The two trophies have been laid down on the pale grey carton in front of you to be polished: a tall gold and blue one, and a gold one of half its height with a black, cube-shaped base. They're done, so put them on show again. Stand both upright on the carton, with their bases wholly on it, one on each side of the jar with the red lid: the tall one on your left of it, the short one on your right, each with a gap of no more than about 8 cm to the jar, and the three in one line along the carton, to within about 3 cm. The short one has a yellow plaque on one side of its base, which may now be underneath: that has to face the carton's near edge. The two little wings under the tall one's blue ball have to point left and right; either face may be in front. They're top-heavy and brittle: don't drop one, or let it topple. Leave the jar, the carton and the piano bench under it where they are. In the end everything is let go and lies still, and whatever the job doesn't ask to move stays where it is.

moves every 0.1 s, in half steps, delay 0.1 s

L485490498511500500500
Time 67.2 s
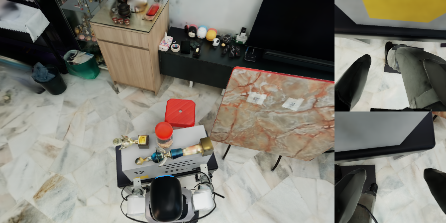C558 R559849339506588547600491504076e546766297 L450859320501590544598490518076e456773285

L468478494524500502500
L445446491542500505500
L434418493555502504500
L424374515569500507494
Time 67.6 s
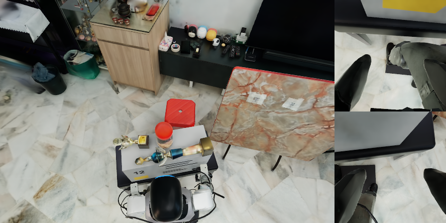C558 R559849339506588547600491504076e546766297 L445856311501585552598488517076e456773274

L418346524575496507494
L429336514568490503493
L429330514562488503500
L434332520555482495495
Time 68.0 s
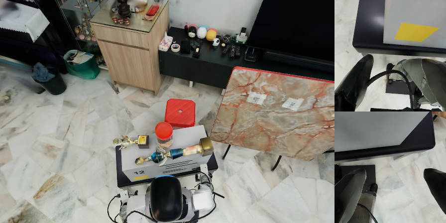C558 R559849339506588547600491504076e546766297 L435835309499563578597483515069e456769255

L440336520550478489500
L446338530545474478494
L455340534542474472500
L465342548537472463495
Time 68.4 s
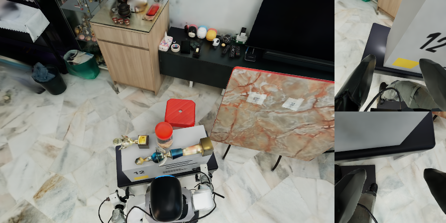C558 R559849339506588547600491504076e546766297 L427811310493543590592468523062e458762244

L469346555534470460500
L484356574527470456495
L494368587523470451500
L514388607512472448494
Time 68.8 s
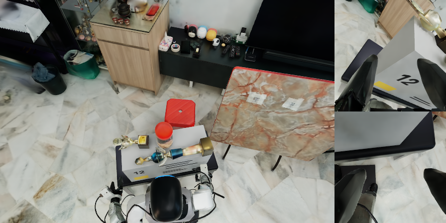C558 R559849339506588547600491504076e546766297 L423789320484532593575442533056e457760243

L528406616504476445500
L548434617492480444495
L559456614484482444500
L568478603475484444495
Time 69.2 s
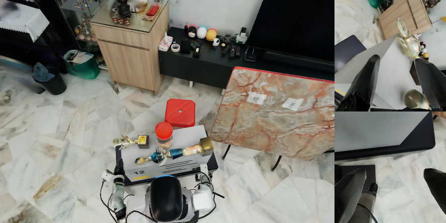C558 R559849339506588547600491504076e546766297 L428776341482539590547423543050e452768258

L566490592471484445500
L559500570470486449500
L556500558472488455500
L545498540477490464500
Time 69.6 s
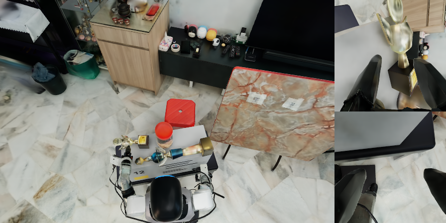C558 R559849339506588547600491504076e546766297 L440774357489558581519421559046e453772282

L537494534481490471500
L523490522490492480500
L516486518493494487500
L507484510499496493500e515494522
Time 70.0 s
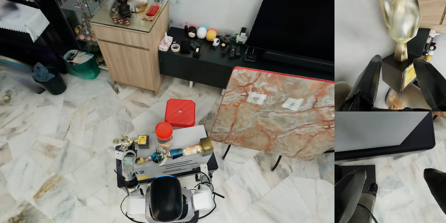C558 R559849339506588547600491504076e546766297 L446775362497569572504428569046e456771292

L504482510e512496516
L498482507507498499500
L494480508507496502500
L497480508508498500500
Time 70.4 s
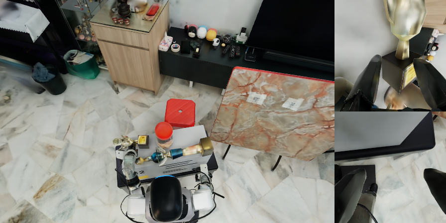C558 R559849339506588547600491504076e546766297 L447776362498571570502430571046e458770294

L495480507508498500500
L498482507507498499500
L500486506
L500492503
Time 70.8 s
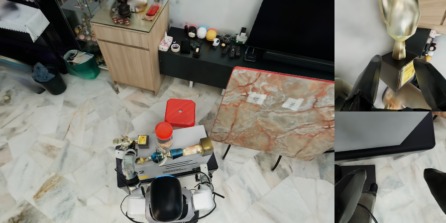C558 R559849339506588547600491504076e546766297 L447774363498569572501428569046e458770294

hold
hold
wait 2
L501506510494500500500
L501512518493500498500
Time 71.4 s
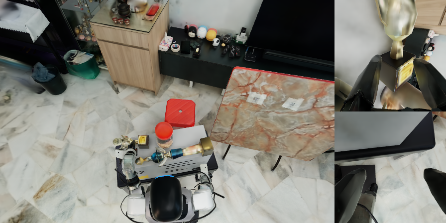C558 R559849339506588547600491504076e546766297 L447773363498569573501427569046e458770295

L499518520490500498500
L496522517490500498500
L496518517492500500500
L496518517492500500500
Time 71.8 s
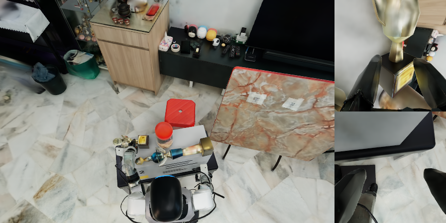C558 R559849339506588547600491504076e546766297 L447775366499572570500430572046e458769298

L496516517492500500500
L498516515492500500500
L498516513494500500500
L497514511494500500500
